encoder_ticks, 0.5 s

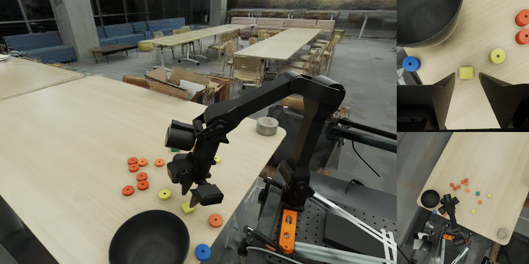R joints 22 88 60 -44 -7 -20, 298 142 45, 24 23 -94, 68 -73 -1, 45. Camera 159 538 515, 23 -82 -52, -96 -27 0
2295,3048,2735,1542,1966,1817,45

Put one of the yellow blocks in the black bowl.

2300,3068,2703,1595,1966,1815,45
